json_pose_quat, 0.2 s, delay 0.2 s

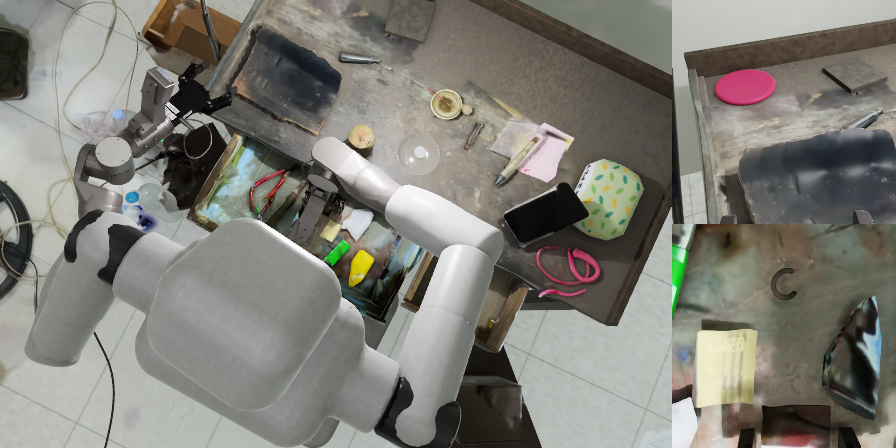R 278 58 -74, -12 0 -99, -2 100 0, 51. L 363 338 163, 92 -25 -29, -27 -96 -2, 70. Camera 67 -79 1259, 14 7 -99, 47 -88 0
{"right": {"position": [0.278, 0.058, -0.074], "rotation": [0.060, 0.009, -0.998, 0.001], "gripper": 0.051}, "left": {"position": [0.363, 0.338, 0.163], "rotation": [0.074, 0.794, -0.114, 0.593], "gripper": 0.070}}

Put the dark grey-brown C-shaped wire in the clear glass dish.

{"right": {"position": [0.274, 0.058, -0.057], "rotation": [0.061, 0.011, -0.998, 0.002]}}
